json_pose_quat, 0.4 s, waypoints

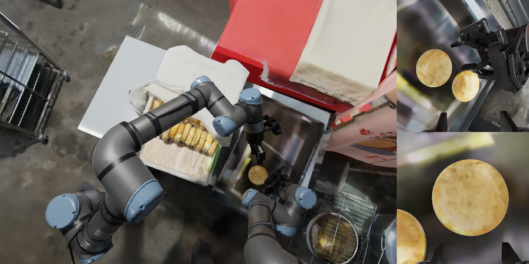R 536 -322 49, 6 26 -96, 98 -22 0, 63. L 571 -185 242, -36 -50 -79, -51 -60 62, 58. Camera 321 -58 1346, 18 12 -98, 56 -83 0
{"right": {"position": [0.536, -0.322, 0.049], "rotation": [0.083, -0.773, -0.620, -0.103], "gripper": 0.063}, "left": {"position": [0.571, -0.185, 0.242], "rotation": [0.313, 0.890, -0.318, -0.093], "gripper": 0.058}}

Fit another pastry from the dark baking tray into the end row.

{"right": {"gripper": 0.062}, "left": {"position": [0.561, -0.215, 0.105], "rotation": [0.317, 0.895, -0.296, -0.107]}}
